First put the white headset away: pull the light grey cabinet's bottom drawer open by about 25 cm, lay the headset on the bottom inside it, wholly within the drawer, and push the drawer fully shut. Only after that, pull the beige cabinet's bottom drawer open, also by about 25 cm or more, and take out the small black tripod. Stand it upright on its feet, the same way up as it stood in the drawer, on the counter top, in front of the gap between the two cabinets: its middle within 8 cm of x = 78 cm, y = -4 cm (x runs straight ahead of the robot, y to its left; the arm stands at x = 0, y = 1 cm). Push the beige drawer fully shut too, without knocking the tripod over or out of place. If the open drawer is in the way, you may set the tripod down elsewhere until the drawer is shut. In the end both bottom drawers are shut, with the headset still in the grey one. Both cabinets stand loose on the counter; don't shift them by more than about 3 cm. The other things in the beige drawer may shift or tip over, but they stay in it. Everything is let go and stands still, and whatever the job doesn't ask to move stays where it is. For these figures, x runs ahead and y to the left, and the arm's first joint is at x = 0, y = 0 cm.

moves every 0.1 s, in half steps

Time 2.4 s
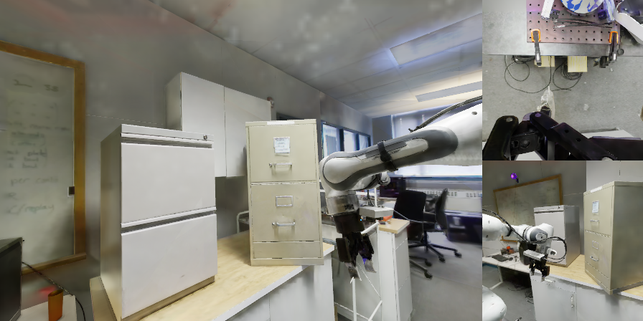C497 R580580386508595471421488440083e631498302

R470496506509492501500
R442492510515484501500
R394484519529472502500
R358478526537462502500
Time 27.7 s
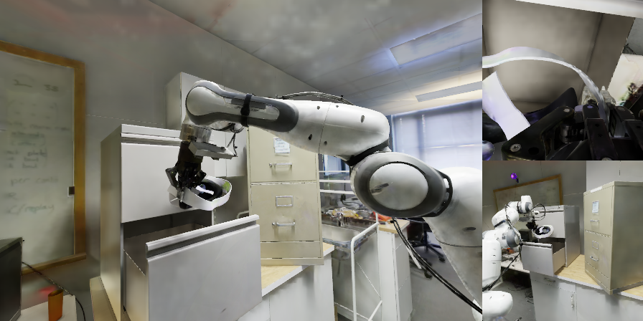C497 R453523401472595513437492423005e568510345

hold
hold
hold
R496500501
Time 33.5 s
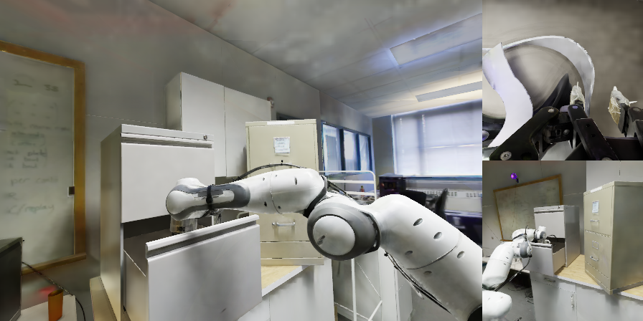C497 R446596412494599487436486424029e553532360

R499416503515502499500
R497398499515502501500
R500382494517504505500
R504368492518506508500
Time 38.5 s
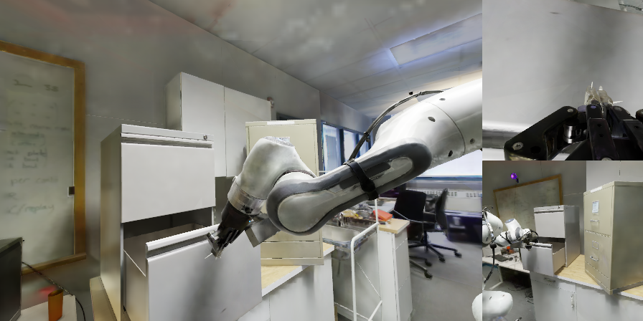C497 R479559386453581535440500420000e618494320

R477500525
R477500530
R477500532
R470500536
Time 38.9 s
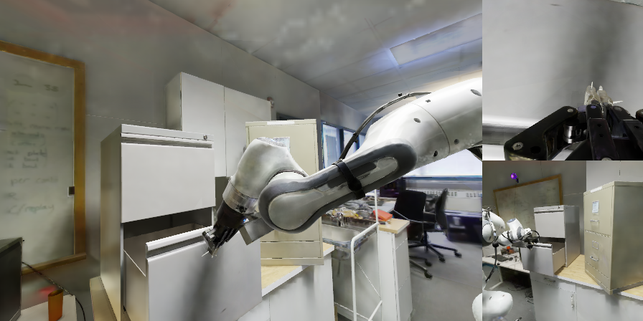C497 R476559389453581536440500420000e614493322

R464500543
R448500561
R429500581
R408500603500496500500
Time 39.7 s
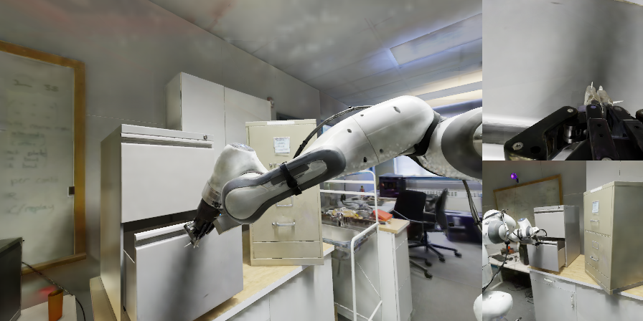C497 R458559409453581535441501420000e593497334

R379500631
R382500627498496501500
R383500625
R394500613
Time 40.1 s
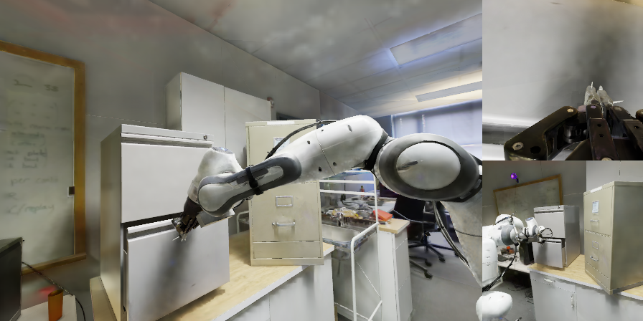C497 R443559424453581535441500419000e578504343

R405500602
R425500580
R441500562
R456498543
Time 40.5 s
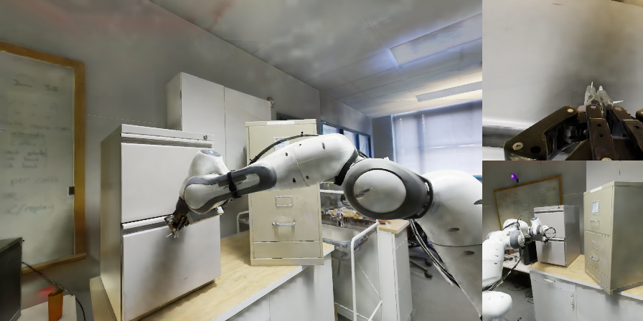C497 R434560434453581535441501419000e567513351

R465496534
R472496527
R473496525
R475496524
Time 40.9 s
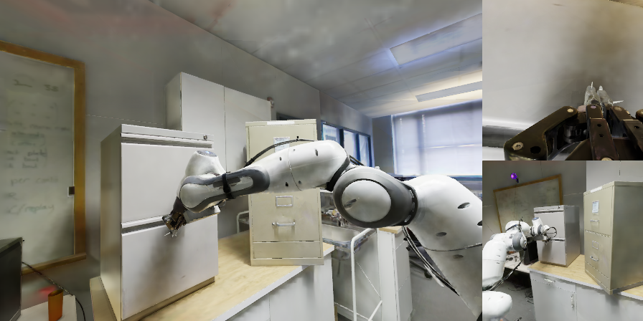C497 R432560437454581535441501420000e564516353

R473496525
R473496525
R473496525
R470494528
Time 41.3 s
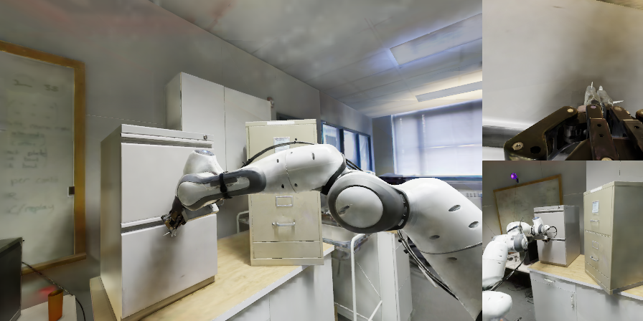C497 R431560438455583534441501420000e561519354

R465494534500496506500
R465494532503496508500
R465494534503496509500
R465496534504496511500
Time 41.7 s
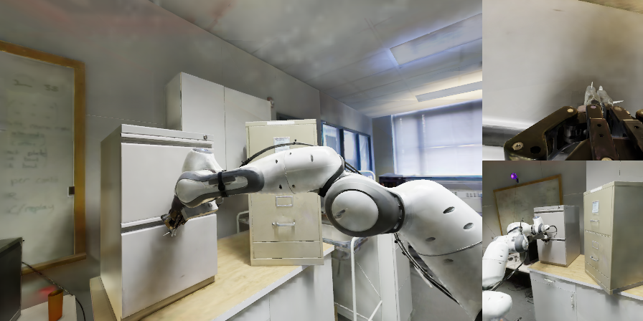C497 R431560438457584533440501420000e560521355

R465496534504496511500
R465496534505496513500
R465496534505496513500
R465496534505496513500
R465496534507496512500
R495492521506494511500
R526490508507494508500
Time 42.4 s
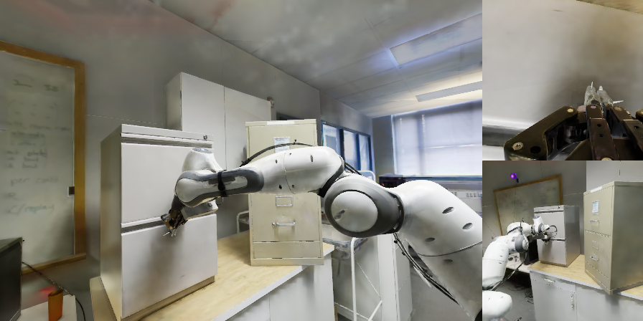C497 R431560438457584533441501419000e561520355

R568488493510494505500
R606484477509494501500
R649484470510494492500
R673486461509492484500
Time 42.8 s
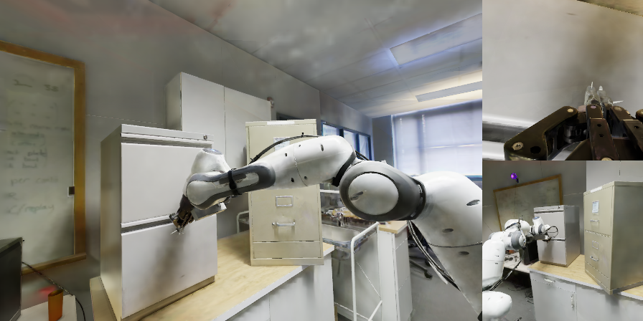C497 R440558439456582537442505419000e569512351

R696492476511490477514
R706500494513488472500
R711508526518486466505
R709514550520486461500
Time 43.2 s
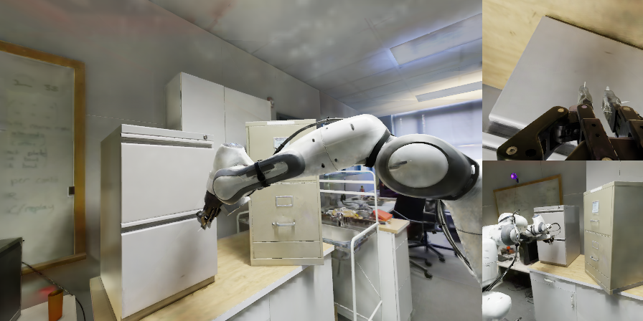C497 R466557443466584542447520417011e583502345

R704516565521484458500
R698518571520484456500
R692516573519484457509
R690514574519484457509
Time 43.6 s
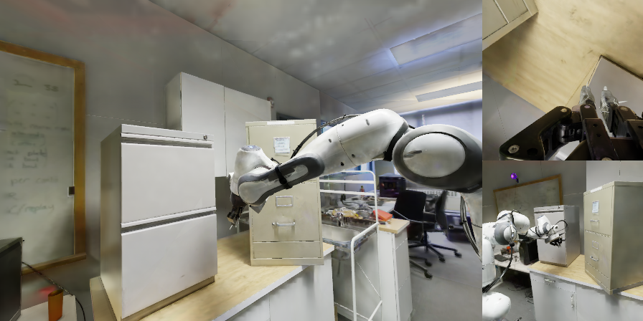C497 R493559458481583552459541418013e592499343

R688512575519484457510
R684510574519484457500
R680508575519484459507
R675508577521482458500
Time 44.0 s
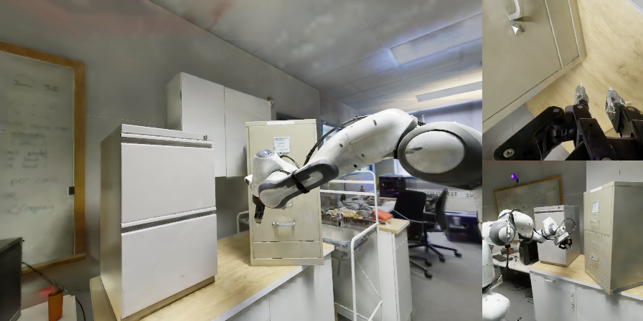C497 R520560474497580560475557422023e597497344

R668508576520482461507
R662510573519482463500
R635508557516484469506
R611506543512486474500
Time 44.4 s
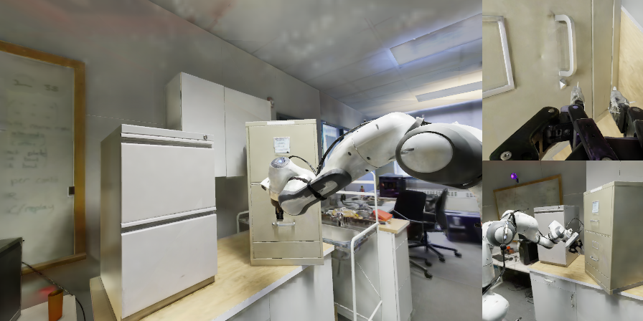C497 R544561488508573568492569428029e600497345

R566502517507490485500
R532500499502492493500
R509498488501494497500
R503498486
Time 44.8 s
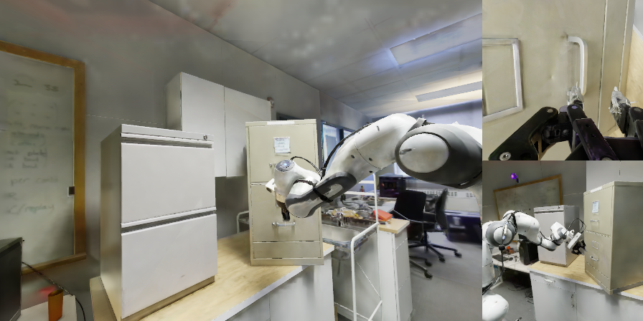C497 R550562491510570570497571429030e601497346

R503498486
R503498486
R505498485
R506498487
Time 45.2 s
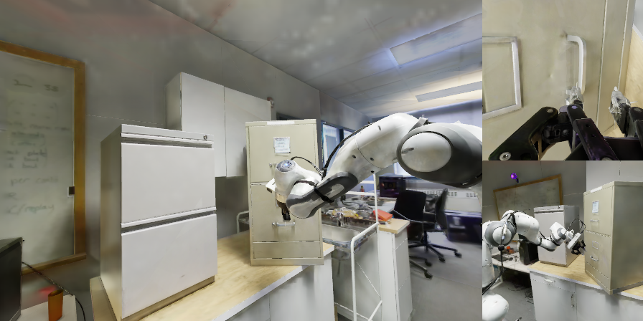C497 R550562490509570570498571429030e602497345

R505498490
R502498495
hold
hold
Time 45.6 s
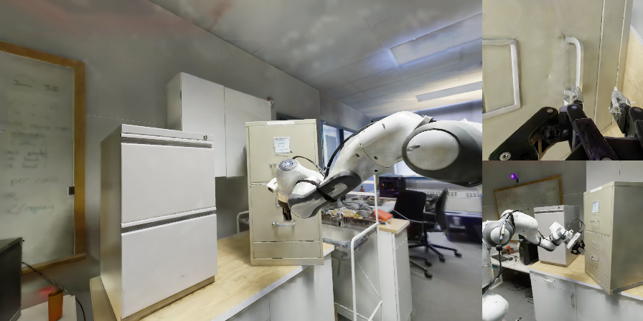C497 R550561488509571570498571429030e603496344

R499502504
R499502504
R499502504
R497502503
R497502503
R497502503
R499502503
R499502504
R499502504
R499500504
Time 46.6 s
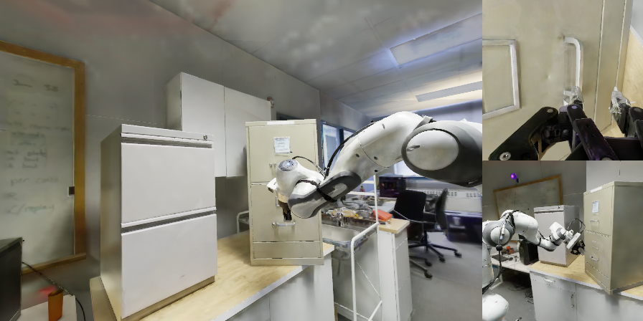C497 R550562489509571570498571429030e603497344

R497500503
R497498503
R499498503
R499496503
R504512522
R510526539
R514542557
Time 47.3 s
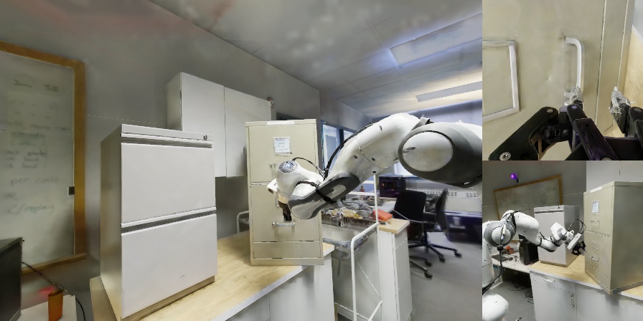C497 R551563491509570571498571429030e602497345

R517552566
R515550565
R513544559
R508532546
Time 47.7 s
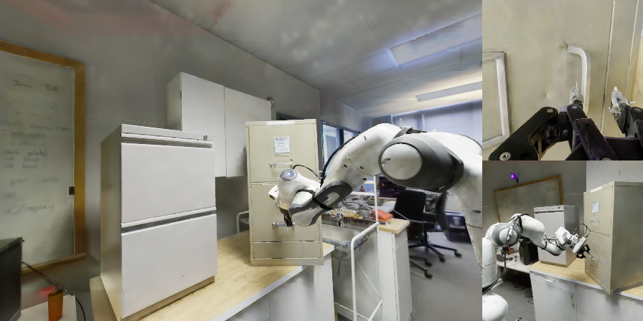C497 R554571499509570571499571430030e598500352

R505524537
R502518529
R503518526
R502518525
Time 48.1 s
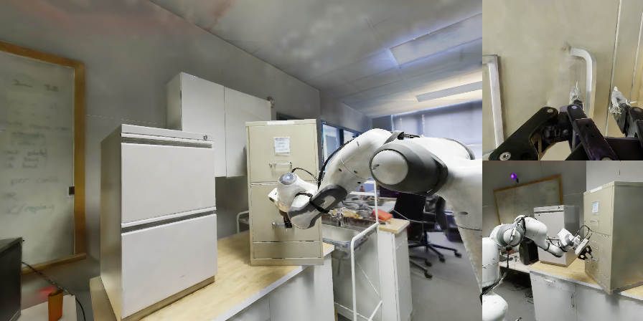C497 R554574503510570571499571430030e596502355

R505520526
R505514519497500503495
R503510514497500503495
R503504508
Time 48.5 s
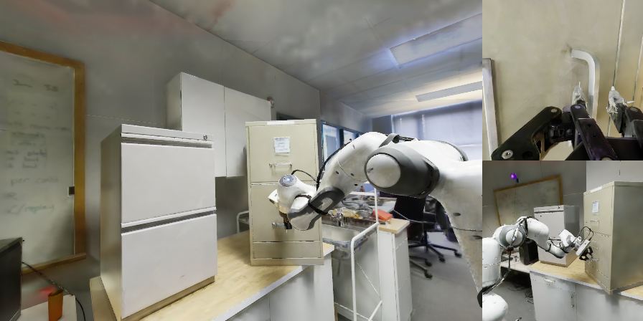C497 R554576505510570571499571430025e595503357

R502502506
R501502504
R501502504
R501502504
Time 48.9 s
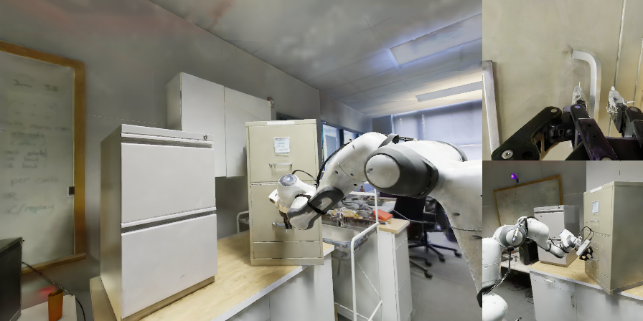C497 R554576506509570571498571429025e595503358

hold
hold
R497502499
R497502499500500500475
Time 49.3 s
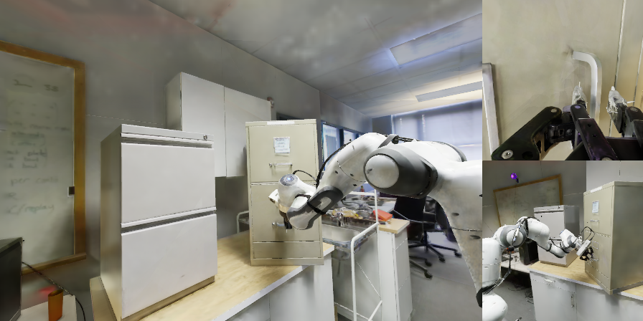C497 R554576506509571570498571429023e595503358

R499500498500500500475
R499500498500500500478
R501500497500500500487
R501500497499500498488
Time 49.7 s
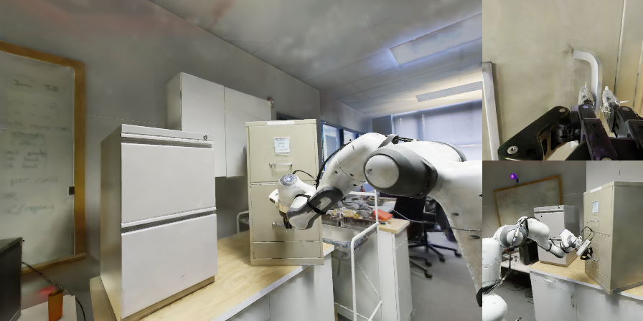C497 R554576506508571570498571429012e595503358

R501500497499500498488
R501500497499500498488
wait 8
R501500474
R499500449
R499500415
R498502382
R497502350
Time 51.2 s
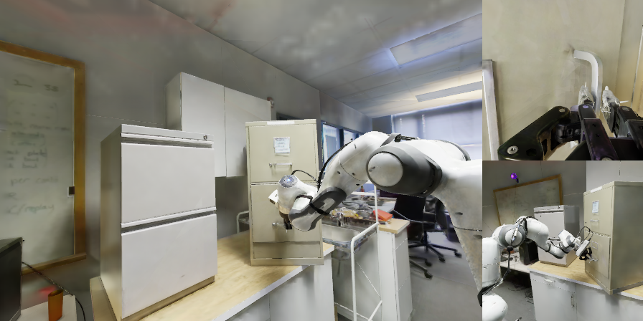C497 R554576503509569572499572431012e596502356

R497502327
R497502314
R497502310
R497500308
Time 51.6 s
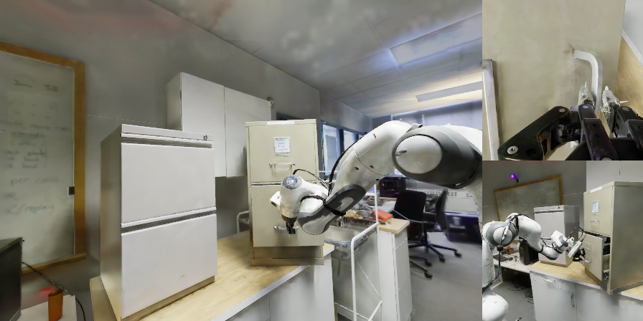C497 R554576487509569571499572430012e603497345

R497500310
R497500314
R498500316
R497500320
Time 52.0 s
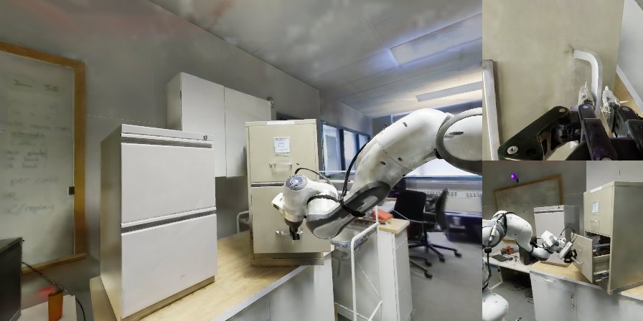C497 R553576468509571570499571429012e611494333

R498500322
R498500322
R498500324
R498500329
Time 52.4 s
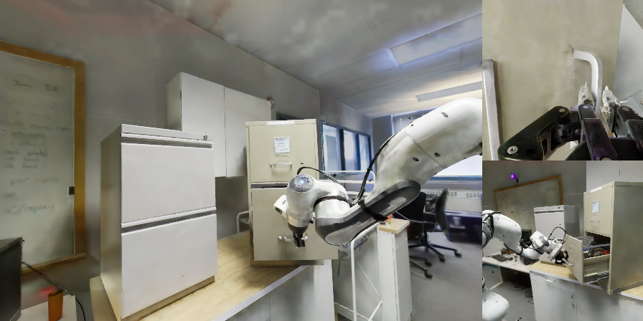C497 R553576451510571569499570428012e620494322

R499498332
R498498348
R499498360
R500498394
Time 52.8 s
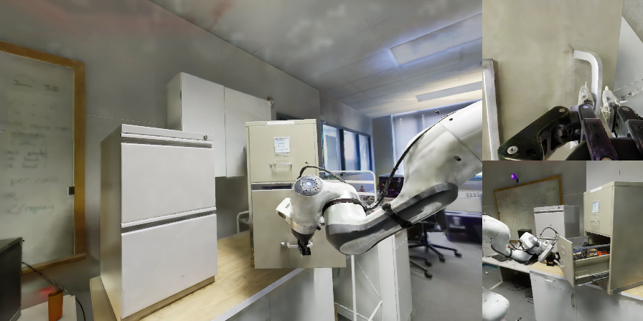C497 R552576435510571570499570429012e627495313

R502498423
R502498446
R503498461
R502498465
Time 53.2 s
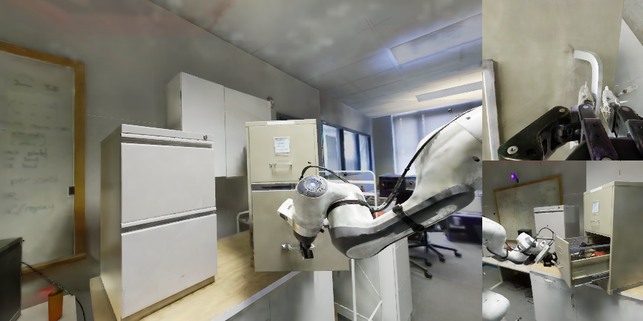C497 R552576431509571570499570429012e630496310

R502498465
R502498465
R502498465
R500498483501502502518
R500500500501502502518
R500478487501502504518
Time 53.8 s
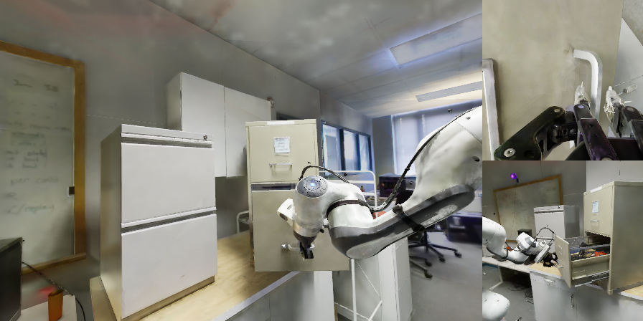C497 R552576431509571570499570429024e630497310

R498456475501502504510
R500424464498510507500
R506402457497518510500
R512370455493530517500
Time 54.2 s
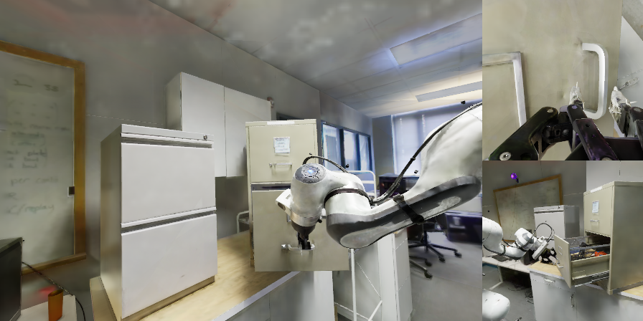C497 R550566428509572569492569429030e633498308

R514352457491540522500
R515340465487550528500
R514338474486556533500
R510346488483562536500
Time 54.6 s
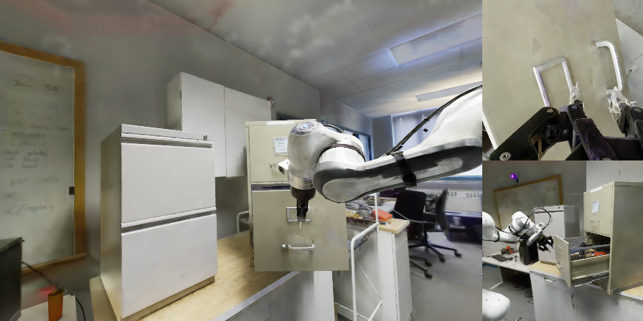C497 R551542423512577562466562430030e634498305

R509356501483566536500
R507370519481568537500
R503380531479570537500
R499398551479572537500
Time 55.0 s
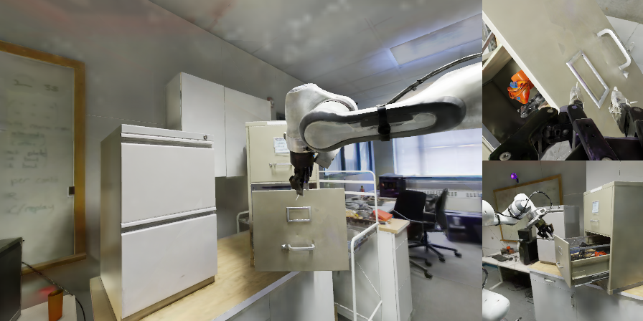C497 R553522424512585552434546441030e628496310

R500410564479572537500
R501436591479572535507
R502456612477572536507
R504484630478566533512
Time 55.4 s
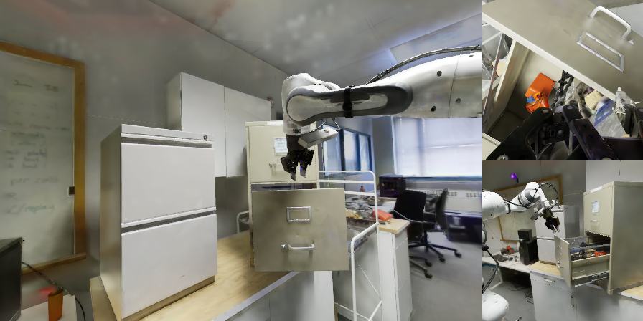C497 R552512436509591540411525463038e616494322

R503502639479562531506
R504514641482558528511
R503518637482558528506
R503516620485552523510
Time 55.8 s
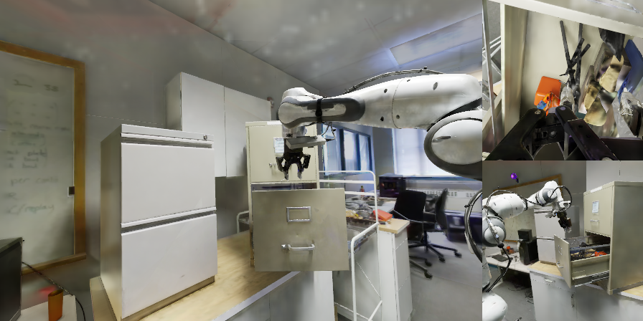C497 R553515457502595531401507486049e605495339

R504512605486546520506
R502504565490532512500
R501496533493520505500
R502490506496514499500
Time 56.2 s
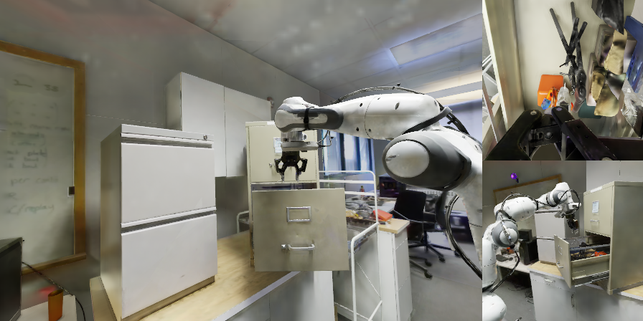C497 R553517469499596528400500499053e599499351

R504488492496510499500
R506490487496510499500
R508494487496508499500
R505498492497506499500
